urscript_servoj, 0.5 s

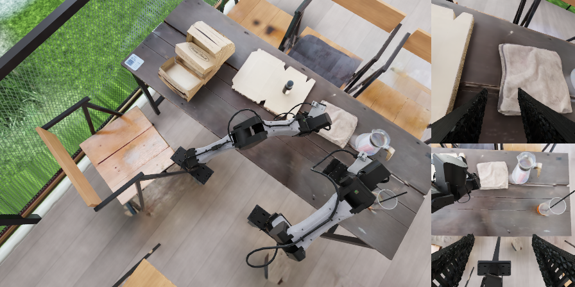R joints -14 77 100 -84 -6 -13, 276 -275 311, 48 0 -88, 0 -100 0, 94. L joints -38 143 117 -22 -23 -41, 539 -105 50, 72 -7 -69, 11 -97 21, 51. Camera -112 0 1217, 21 16 -96, 61 -79 0
servoj([-0.2446, 1.3437, 1.7393, -1.4712, -0.1102, -0.2218]) # right
rq_move(0) # right
servoj([-0.6608, 2.4968, 2.0456, -0.3899, -0.4069, -0.7152]) # left
rq_move(117) # left

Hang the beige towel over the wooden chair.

servoj([-0.6657, 2.5926, 2.1686, -0.3842, -0.4249, -0.7201]) # left
rq_move(120) # left
